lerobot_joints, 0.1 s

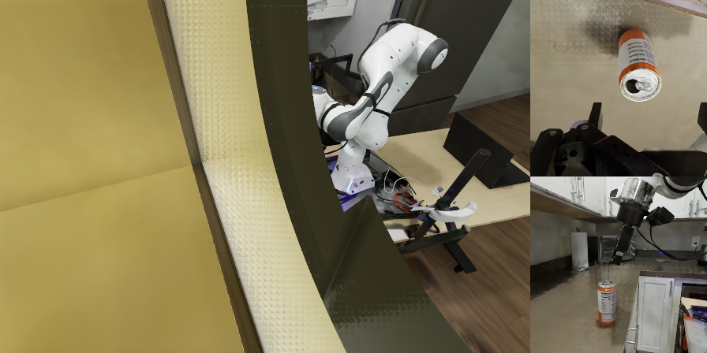R joints 14 -37 10 -159 10 142 -6, 379 169 394, 29 13 -95, -41 91 0, 88. Camera 581 812 1088, -15 -69 -71, -98 21 0
{"j1.pos": 14.4, "j2.pos": -36.5, "j3.pos": 10.2, "j4.pos": -159.4, "j5.pos": 10.4, "j6.pos": 141.8, "j7.pos": -6.3, "grip.pos": 100}

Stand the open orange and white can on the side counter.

{"j1.pos": 14.5, "j2.pos": -30.7, "j3.pos": 10.8, "j4.pos": -160.4, "j5.pos": 10.7, "j6.pos": 148.2, "j7.pos": -6.3, "grip.pos": 100}
